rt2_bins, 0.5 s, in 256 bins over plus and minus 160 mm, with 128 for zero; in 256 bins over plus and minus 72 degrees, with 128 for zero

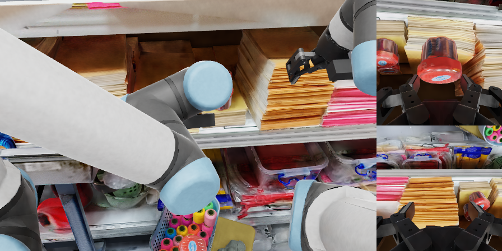R 347 -262 253, 47 -2 -88, 4 100 0, 85. L 432 30 192, 81 11 -57, -9 99 5, 64. Camera -204 88 625, 75 -11 -65, -14 -99 0

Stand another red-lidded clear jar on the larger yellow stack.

0 128 128 128 128 128 128 0 203 135 124 128 128 128 184
